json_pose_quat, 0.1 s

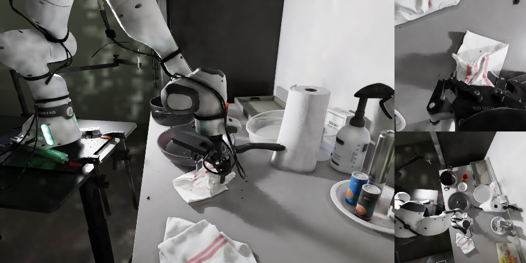R 582 -96 32, 0 -1 -100, -83 56 0, 88. Camera 671 -777 503, -17 90 -41, 98 18 -1
{"arm": {"position": [0.582, -0.096, 0.032], "rotation": [0.001, 0.468, -0.883, 0.003], "gripper": 0.088}}

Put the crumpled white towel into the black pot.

{"arm": {"rotation": [0.000, 0.468, -0.884, -0.001], "gripper": 0.048}}
